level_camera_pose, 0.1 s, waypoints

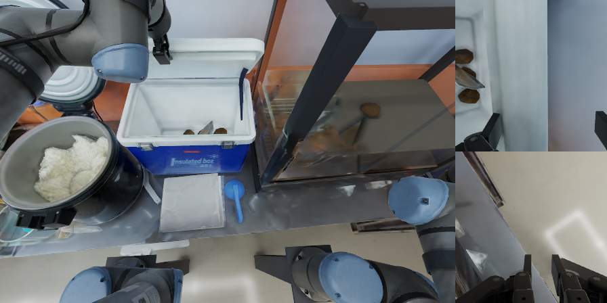R 565 558 98, 30 94 -16, -46 0 -89, 22. L -159 334 527, -3 79 61, -4 -61 79, 88. Camera 942, 2 88 47, 100 -3 0
R641639274530594484454500411022 L460583382497579561496439579088

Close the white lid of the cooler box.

R641640274531594484454500411022 L460585378497578563496437578087
